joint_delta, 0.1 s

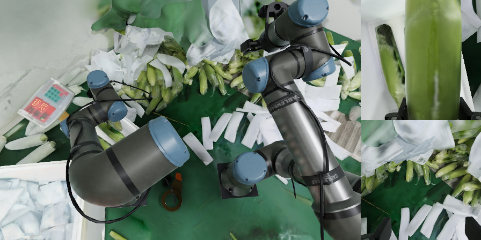R joints -73 -54 -111 -78 83 15, 376 -304 680, 49 1 -87, 2 -100 0, 88. L joints -59 -72 -143 -51 96 -4, 322 322 347, 3 12 -99, 58 -81 -8, 59. Camera -195 13 1270, 46 -2 -89, -7 -100 -1

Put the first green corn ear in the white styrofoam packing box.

L624545463468467544460
